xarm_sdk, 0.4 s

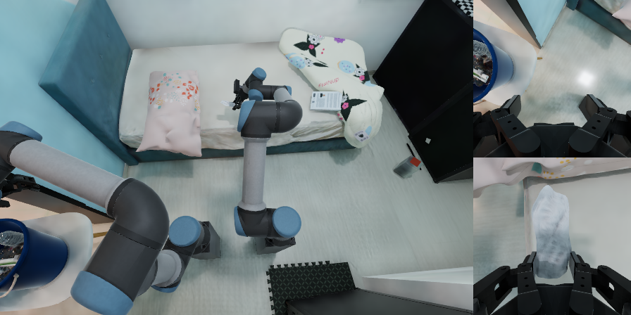R 786 -54 157, 5 49 -87, 99 -12 -1, 41. L 122 694 553, 12 7 -99, 50 -86 0, 85. Camera -149 -3 1231, 46 -3 -89, -8 -100 -1
right.set_servo_cartesian([785.6, -53.6, 157.3, -179.6, -29.3, 83.1])
right.set_gripper_position(415)
left.set_servo_cartesian([122.3, 693.6, 553.1, 179.9, -7.7, 30.3])
left.set_gripper_position(848)

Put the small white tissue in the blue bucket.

right.set_servo_cartesian([785.3, -53.7, 156.2, -179.4, -29.3, 83.1])
right.set_gripper_position(12)
left.set_servo_cartesian([175.4, 699.1, 542.1, 179.2, -8.6, 23.2])
left.set_gripper_position(850)
